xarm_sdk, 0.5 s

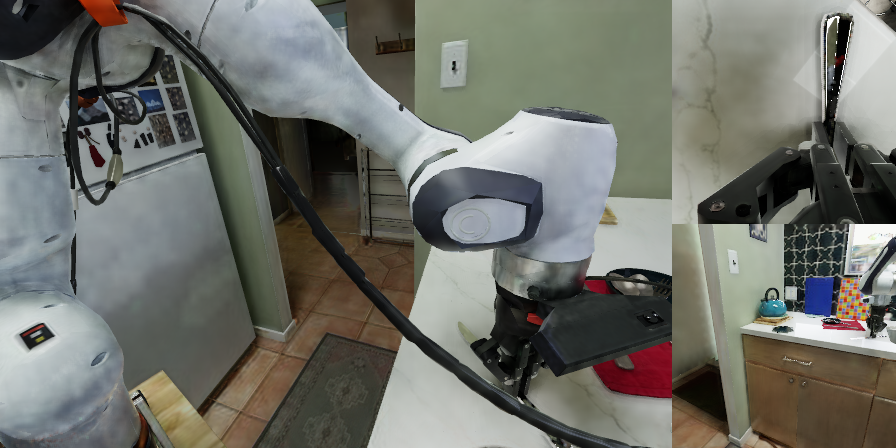R 400 -380 13, 1 0 -100, -82 57 -1, 12. Camera 39 -438 410, 64 64 -42, 67 -74 -10
arm.set_servo_cartesian([399.8, -379.6, 13.0, -179.6, 0.2, -124.7])
arm.set_gripper_position(118)

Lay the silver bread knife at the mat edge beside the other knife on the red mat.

arm.set_servo_cartesian([400.2, -378.2, 24.4, -179.7, 0.2, -124.8])
arm.set_gripper_position(0)
